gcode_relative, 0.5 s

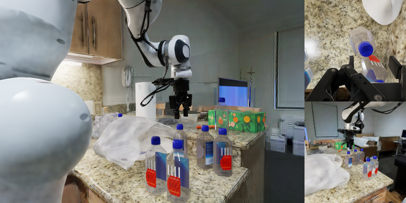R 625 73 103, 3 2 -100, 99 -15 2, 61. Camera -57 -275 209, 80 60 -5, 60 -80 -2

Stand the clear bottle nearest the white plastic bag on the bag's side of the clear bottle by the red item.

G91 G1 X-0.7 Y1.0 Z-0.2 A0.1 B0.2 C0.1 S62.0
